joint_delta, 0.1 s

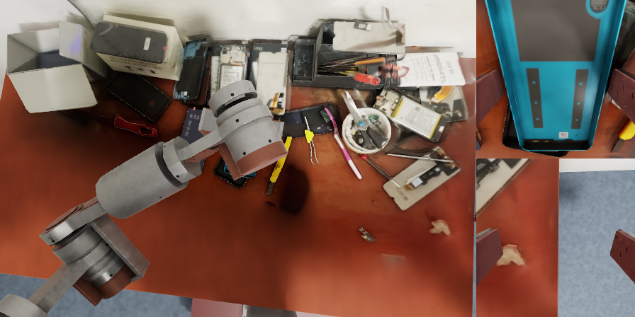R joints 113 -70 -81 -116 23 125 4, 383 -421 82, 26 1 -96, -3 -100 -2, 84. L joints -128 -100 147 -74 -27 103 -53, 512 107 28, 0 0 -100, -11 -99 0, 84. Camera 399 61 661, 11 9 -99, 9 -99 -8

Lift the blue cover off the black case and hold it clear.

L499499500504500500501499
